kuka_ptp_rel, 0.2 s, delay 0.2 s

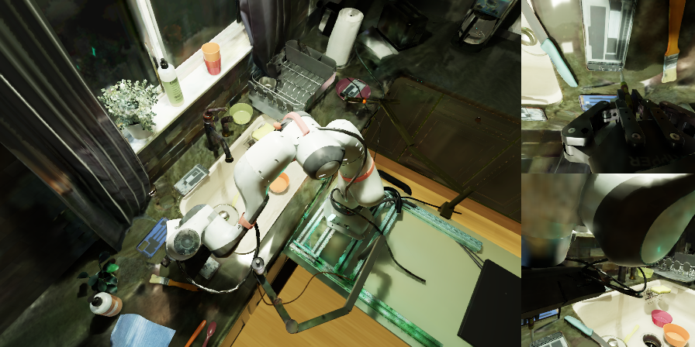R joints 48 29 14 -103 -43 140 83, 593 -393 90, 6 -41 -91, 99 12 1, 19. Camera 652 64 1182, -41 -32 -85, -62 79 0

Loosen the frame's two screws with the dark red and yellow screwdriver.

PTP_REL {A1 0.18, A2 -0.16, A3 -0.34, A4 -0.57, A5 -0.27, A6 0.59, A7 0.34}
GRIP(0.1)
